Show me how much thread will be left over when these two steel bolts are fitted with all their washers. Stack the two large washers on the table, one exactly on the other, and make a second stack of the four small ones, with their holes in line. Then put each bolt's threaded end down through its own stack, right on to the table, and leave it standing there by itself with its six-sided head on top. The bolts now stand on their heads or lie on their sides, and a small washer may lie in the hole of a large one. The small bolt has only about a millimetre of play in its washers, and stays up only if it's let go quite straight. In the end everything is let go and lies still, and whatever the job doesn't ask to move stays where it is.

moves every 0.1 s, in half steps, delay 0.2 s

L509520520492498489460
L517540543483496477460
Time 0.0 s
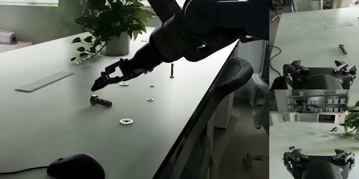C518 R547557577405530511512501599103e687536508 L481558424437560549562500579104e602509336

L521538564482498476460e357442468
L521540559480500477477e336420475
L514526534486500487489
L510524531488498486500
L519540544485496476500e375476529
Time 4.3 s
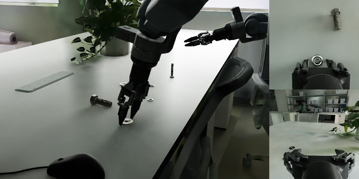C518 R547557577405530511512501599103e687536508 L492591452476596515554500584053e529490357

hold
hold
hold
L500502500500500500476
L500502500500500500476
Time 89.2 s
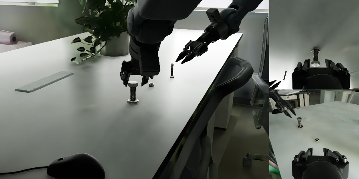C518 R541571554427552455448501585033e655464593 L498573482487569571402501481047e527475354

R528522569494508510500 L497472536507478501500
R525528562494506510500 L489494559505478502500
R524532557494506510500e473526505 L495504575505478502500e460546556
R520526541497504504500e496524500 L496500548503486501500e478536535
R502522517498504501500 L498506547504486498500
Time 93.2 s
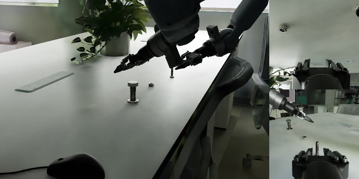C518 R538581568417536457454500589033e649480593 L484575532434555552439501421047e515508408

R486504496
R487504493
R491502496500500500467e505512497
R496502500500500500467e508510498
R499500503500500500478
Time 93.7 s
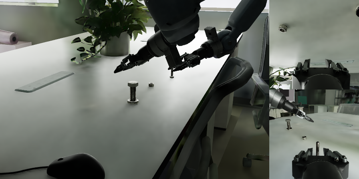C518 R535583567417536457454501589028e647481593 L484575532434555552439501421047e515508408

R502502504500500500492
R501502502500502500492
R501502502500502500492
hold
hold
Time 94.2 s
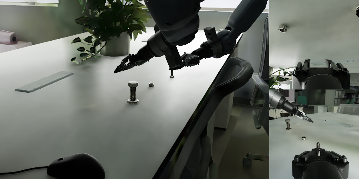C518 R534582567417536457454500589009e648482593 L484575532434555552439501421047e515508408

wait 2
R502484499501498497492
R502468499502496495492
R496468500508490486492
R490476499514484479492
R487474498517480477492
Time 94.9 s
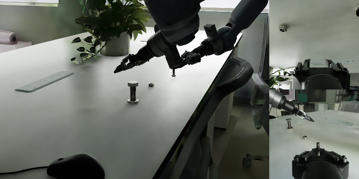C518 R536581567420541456452502588009e650479593 L484575532434555552439501421047e515508408

R488476500519480476492
R487480498520480478492
R486484496521480480492
R487492493521480480492
R486492492521480480492
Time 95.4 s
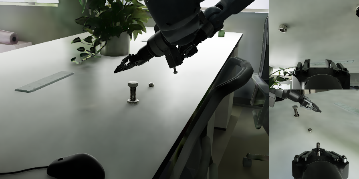C518 R537580567442566452438502578009e651474594 L484575532434555552439501421047e515508408

R488494495523480479492e471512505
R486494496523480480492e465512503
R487498493523480483492
R492502493524480482492
R491500496526480481492
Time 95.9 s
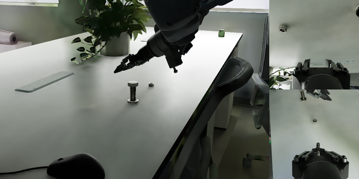C518 R537581566466585460426502567009e644475595 L484575532434555552439501421047e515508408

R492500493526480481492
R490500494525480484492
R494500497528480485492
R494502497528480485492
R492500493528478485492
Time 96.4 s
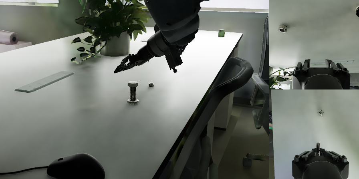C518 R537583566488597478416502554009e630475595 L484575532434555552439501421047e515508408

R494502497529478486492
R494502497530478488492
R496504497530480488492
R495502496531480490492
R495502498531478490492
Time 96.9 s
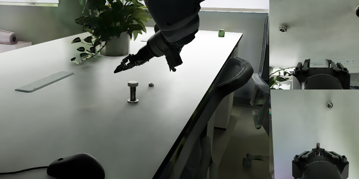C518 R537585567504600504408502538009e612470592 L484575532434555552439501421047e515508408

R495500503534478491492e330326401
R494498519528484496492e379378416
R496498525515492499492
R503512510
R497514499503498501492
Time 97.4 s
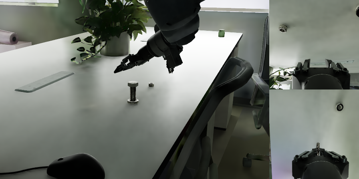C518 R536587566508596527403501524009e584448579 L484575532434555552439501421047e515508408

R497514499504498500492e470488473
R496508497e466478466
R491498505
R492496507
R496496500
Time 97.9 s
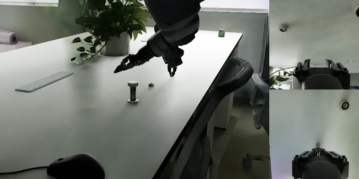C518 R537590566509595530403502524009e579447575 L484575532434555552439501421047e515508408

R495496498
R495496498
R497498499
hold
hold
hold
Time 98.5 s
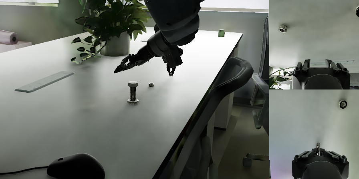C518 R537590567509595530403501524010e579446574 L484575532434555552439501421047e515508408

R500500500500500500524
R500500500500500500524
R500500500500500500520
R500500500500500500506
hold
hold
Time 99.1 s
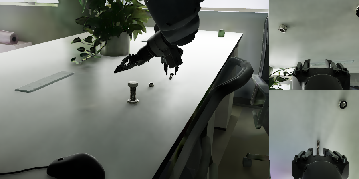C518 R537590567509595530403501523031e580446574 L484575532434555552439501421047e515508408

hold
R500480500
R500460500498500501500
R496462502482500505500
R501474506467500507500e558462527
R506482519464502508500e568472533
R502482524465502510500
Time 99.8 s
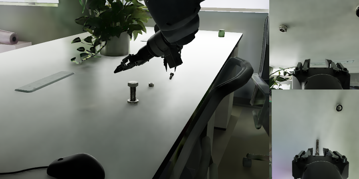C518 R536584565507598521403502522032e585442577 L484575532434555552439501421047e515508408

R504488525466502509500
R504490528466502509500
R502490529464502508500
R502494533464502508500
R503498530465504507500
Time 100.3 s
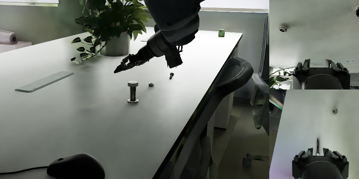C518 R537580568499599487402502521032e602441586 L484575532434555552439501421047e515508408

R503498530465504507500e538552525
R501498531465502510500e529558520
R502502533465504510500
R504506532465504507500
R503512530467502507500
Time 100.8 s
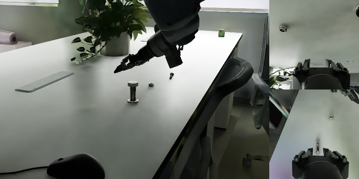C518 R538578573491588454402501521032e611453592 L484575532434555552439501421047e515508408

R503514526482502505500
R499516514494502501500e509538504
R496510497e512532505
R497514495496502500500
R500514496494500501500
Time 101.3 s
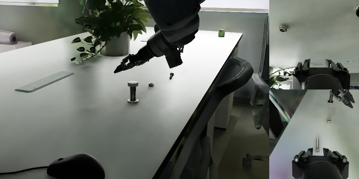C518 R539580576487577438402501521032e610464593 L484575532434555552439501421047e515508408

R500514496
R501510497
Re510512501
Re510510501
hold
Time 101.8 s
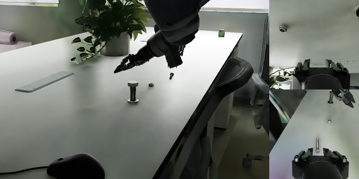C518 R538582575487575436402501521032e610468593 L484575532434555552439501421047e515508408

hold
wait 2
R499514489
R496522480498502501500
R496522475
R496518480
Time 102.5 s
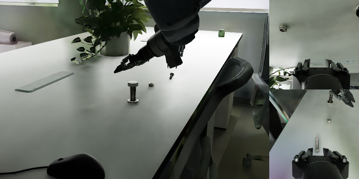C518 R538584574486575436402501522032e611470593 L484575532434555552439501421047e515508408

R494516485e506522499
R497514486e510524501
R498510488
R498506492
R495506491
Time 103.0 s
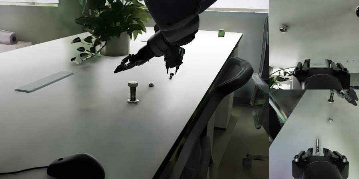C518 R537588570486575435402501522032e611474593 L484575532434555552439501421047e515508408

R494510489
R496510489
R499506494500498500469e507514501
R499500498500498500469e510512501
R496498500500502500479
